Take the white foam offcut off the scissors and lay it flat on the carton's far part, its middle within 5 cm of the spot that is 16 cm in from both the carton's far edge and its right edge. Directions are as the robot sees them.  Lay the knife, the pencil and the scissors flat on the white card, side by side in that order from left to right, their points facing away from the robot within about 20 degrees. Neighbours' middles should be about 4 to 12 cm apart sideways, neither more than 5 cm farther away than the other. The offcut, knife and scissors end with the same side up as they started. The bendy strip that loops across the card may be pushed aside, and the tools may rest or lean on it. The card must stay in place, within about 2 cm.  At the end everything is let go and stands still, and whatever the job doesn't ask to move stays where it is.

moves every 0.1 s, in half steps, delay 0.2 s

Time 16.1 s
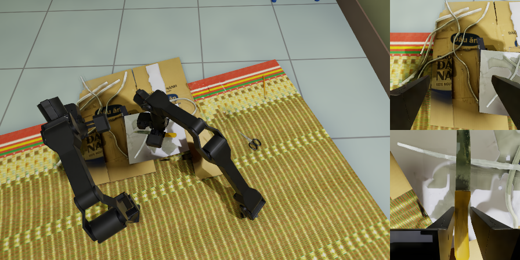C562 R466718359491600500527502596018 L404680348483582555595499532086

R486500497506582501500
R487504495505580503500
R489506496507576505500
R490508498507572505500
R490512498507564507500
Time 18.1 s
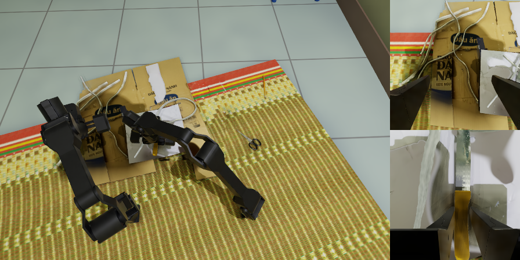C562 R460732357500598522600502491018 L404680348483582555595499532086

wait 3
R500500500500500500517
R500498498498498500517
R500484500500500500510
R500470500
R520450510
R539436520
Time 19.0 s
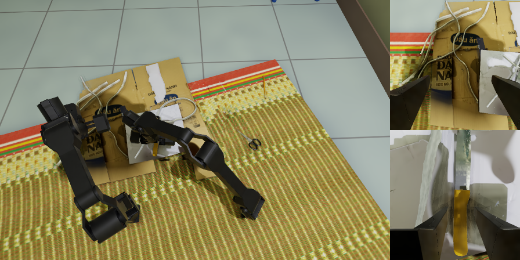C562 R460731357501598521600501492034 L404680348483582555595499532086

R577450544501500504500
R600470559503500505500
R617490566503500505500
R617496566505500503500
R616498564505498503500
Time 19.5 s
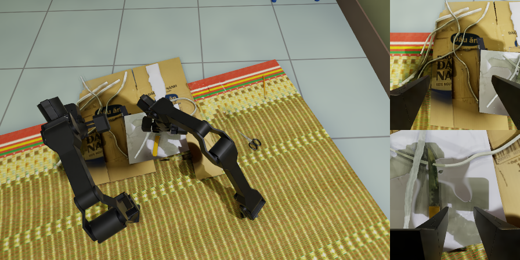C562 R476720366498597522600504491033 L404680348483582555595499532086

R616498564507498504500
R616496564508500502500
R617496566508500500500
R615496566508500500500
R615496566510500500500
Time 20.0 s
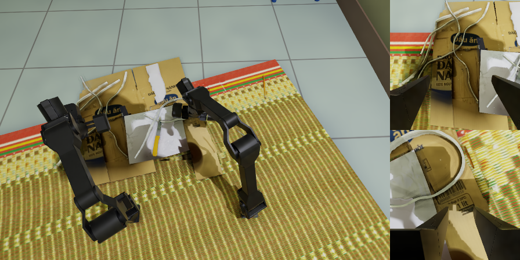C562 R505720383496596527599507492033 L404680348483582555595499532086

R615494566511502498500
R615496566511502498500
R615496566511500498500
R617496566511500496500
R617494566511502496500
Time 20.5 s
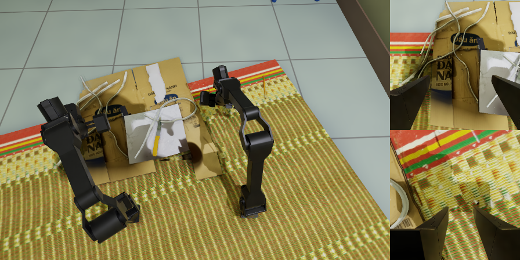C562 R535719399497594535599507491033 L404680348483582555595499532086

R615492568511502496500
R615492568511500496500
R617492566511502494500
R617498566511502494500
R617500566511502494500
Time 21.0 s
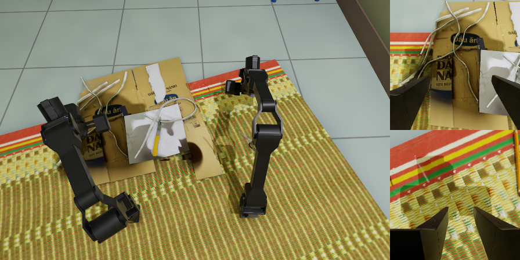C562 R564719416500590544599504491033 L404680348483582555595499532086

R608512562511500494500
R599524556509500494500
R571542541507500497500
R547550530504500499500
R522542515
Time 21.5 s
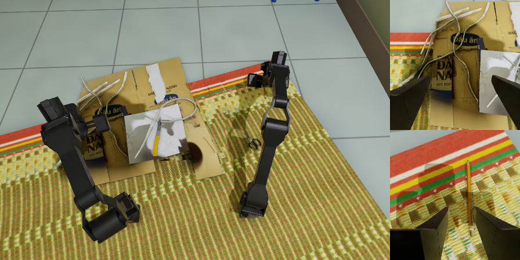C562 R591723430505586551599501489033 L404680348483582555595499532086

R509532508
R502516502
R500504502
hold
hold
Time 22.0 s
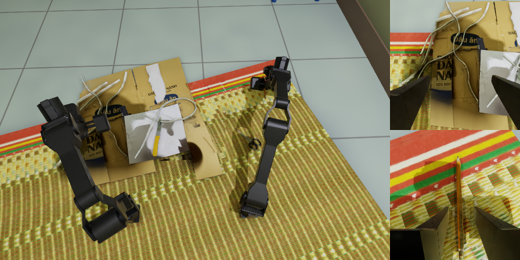C562 R595732433505585552599501489033 L404680348483582555595499532086

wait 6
R498504500
R498506502
R496508501502498500500
R498508502
R498510500
R500508500
R500510500
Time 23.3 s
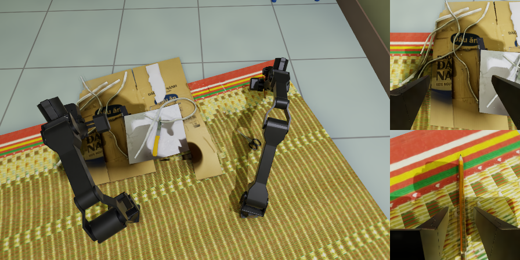C562 R595733433504585553600501490033 L404680348483582555595499532086

R500506500
R500508500
R500510500
R500510500
R500508500
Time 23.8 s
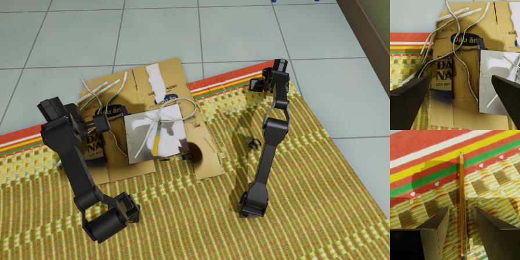C562 R595735433504585553600501490033 L404680348483582555595499532086

R500500500
R500500500
hold
hold
hold
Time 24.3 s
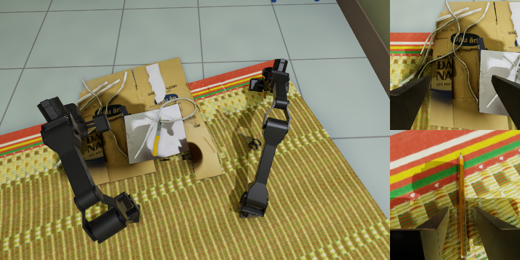C562 R595735434504585553600501490033 L404680348483582555595499532086

R500504500500500500467
R500502500500500500467
R500502500500500500481
R500502500500500500495
R500492498500500500495
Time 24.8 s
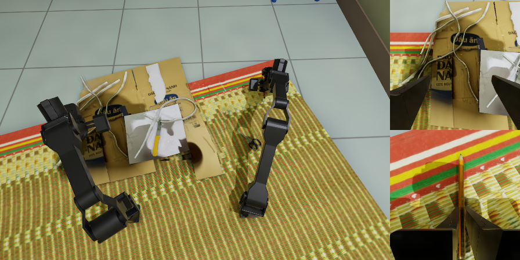C562 R594735434504584554600501491005 L404680348483582555595499532086

R499482496498500500495
R499464496
R498448500
R502448502
R502458502
R500478500
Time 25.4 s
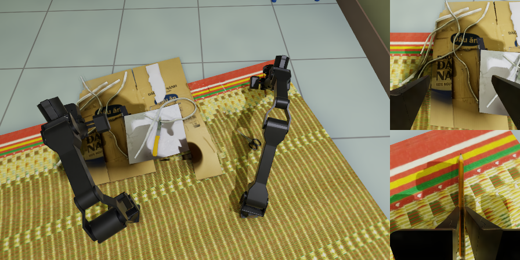C562 R594729433504585552600501491005 L404680348483582555595499532086

R502488502
R502494502
R502494502
hold
R502496500
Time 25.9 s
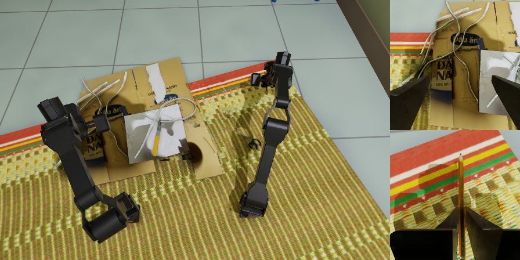C562 R594725433504585552600501491005 L404680348483582555595499532086

R502494502
hold
hold
hold
hold
